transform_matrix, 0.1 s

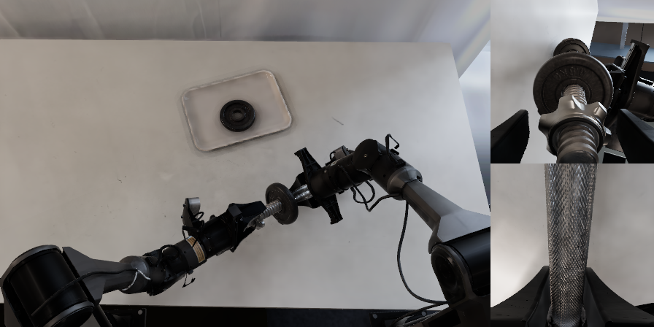R 280 -83 100, -1 53 -85, -85 -45 -27, 25. L 219 14 137, 53 -78 -34, 24 -24 94, 70. Camera -14 21 930, 41 1 -91, 1 -100 -1
right matrix: 0.528 -0.849 -0.012 0.280 -0.717 -0.453 0.530 -0.083 -0.456 -0.271 -0.848 0.100; gripper: 0.025
left matrix: 0.813 0.242 0.529 0.219 0.579 -0.240 -0.779 0.014 -0.062 0.940 -0.335 0.137; gripper: 0.070

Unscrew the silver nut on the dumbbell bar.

right gripper: 0.000
left matrix: 0.752 -0.377 0.541 0.218 0.273 -0.569 -0.775 0.014 0.600 0.731 -0.325 0.138
